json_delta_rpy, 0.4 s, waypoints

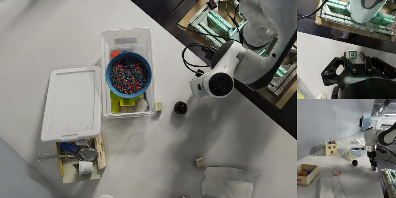R 247 -8 22, -26 -5 -96, -24 97 1, 58. Camera 592 -45 1204, -10 -8 -99, -67 74 0

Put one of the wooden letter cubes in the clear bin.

{"arm": {"position": {"x": 0.2, "y": -3.7, "z": -0.9}, "rotation": {"roll": -0.6, "pitch": -0.5, "yaw": 0.0}, "grip": 0.16}}
